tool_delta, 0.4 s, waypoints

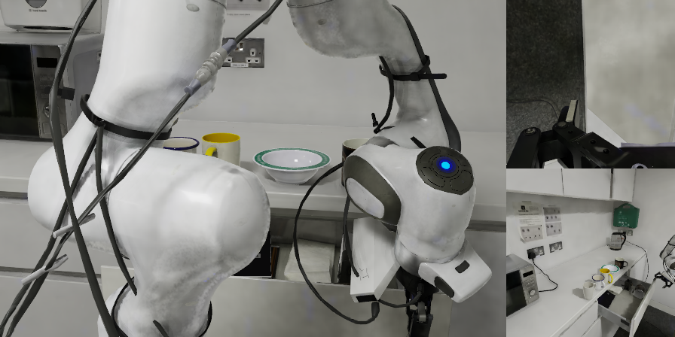R 255 527 861, 7 88 47, 13 -47 87, 88. Camera 435, 0 31 95, 100 0 0

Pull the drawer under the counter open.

R504417459516499501500
